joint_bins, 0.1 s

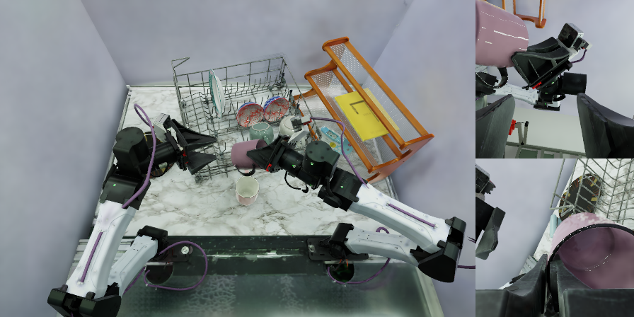R joints 54 56 49 0 6 47, 207 -5 322, 66 74 -13, 44 -52 -73, 6. L joints -15 44 52 -17 45 -91, 189 108 376, 50 -86 -12, 17 -4 98, 65. Camera -166 47 948, 49 -1 -87, -1 -100 1

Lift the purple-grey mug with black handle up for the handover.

122 140 127 152 122 142 0 128 128 128 128 128 128 185
